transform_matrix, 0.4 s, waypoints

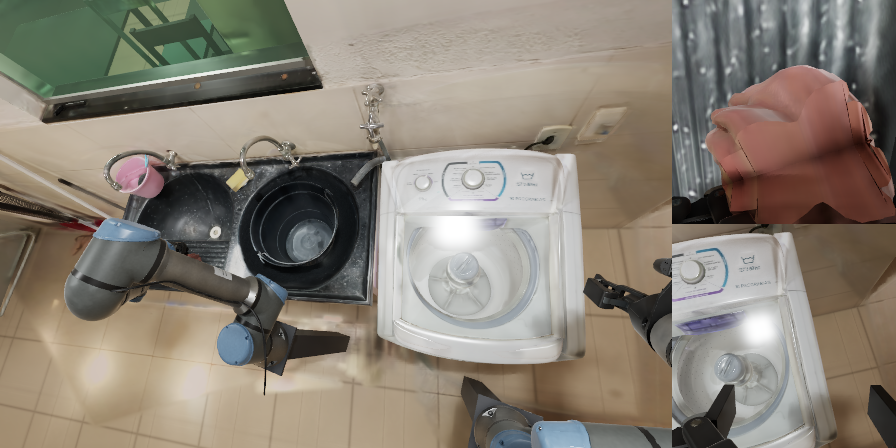R 369 -434 437, 50 2 -87, 0 -100 -2, 87. L 155 864 -25, -18 -4 -98, -96 -23 18, 72. Camera 192 -156 1120, 23 35 -91, 30 -91 -28
right matrix: 0.866 0.000 0.500 0.369 -0.012 -1.000 0.021 -0.434 0.500 -0.024 -0.866 0.437; gripper: 0.087
left matrix: 0.231 -0.957 -0.177 0.155 -0.973 -0.228 -0.035 0.864 -0.007 0.181 -0.984 -0.025; gripper: 0.072

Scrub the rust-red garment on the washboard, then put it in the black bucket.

right matrix: 0.865 0.001 0.501 0.369 -0.012 -1.000 0.022 -0.434 0.501 -0.025 -0.865 0.438; gripper: 0.088
left matrix: 0.229 -0.956 -0.184 0.170 -0.973 -0.225 -0.043 0.864 0.000 0.189 -0.982 -0.031; gripper: 0.033
